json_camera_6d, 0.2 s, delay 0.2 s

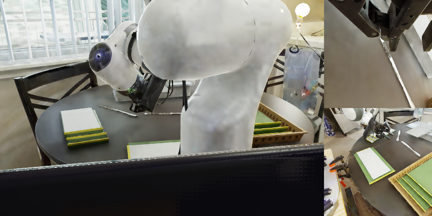R -37 -26 1030, 33 29 90, 41 -90 14, 36. Camera 433, 0 -94 -34
{"arm": {"position": [-0.037, -0.026, 1.030], "rotation": [-0.850, -0.319, 0.420, 0.409, -0.902, 0.142], "gripper": 0.036}}

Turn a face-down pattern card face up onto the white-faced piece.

{"arm": {"position": [-0.020, -0.051, 1.098], "rotation": [-0.941, -0.179, 0.286, 0.208, -0.975, 0.074], "gripper": 0.036}}
